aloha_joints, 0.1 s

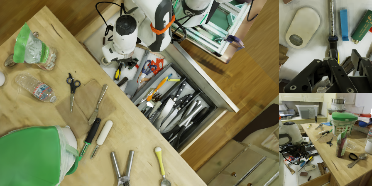R joints -34 19 8 -159 -14 190 -26, 391 -142 -127, 22 -1 -98, -21 98 -5, 34. Camera 495 23 771, -3 -2 -100, -53 85 0
[-0.600, 0.334, 0.134, -2.774, -0.252, 3.318, -0.449, 0.39]

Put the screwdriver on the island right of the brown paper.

[-0.577, 0.406, 0.088, -2.745, -0.271, 3.403, -0.509, 0.39]
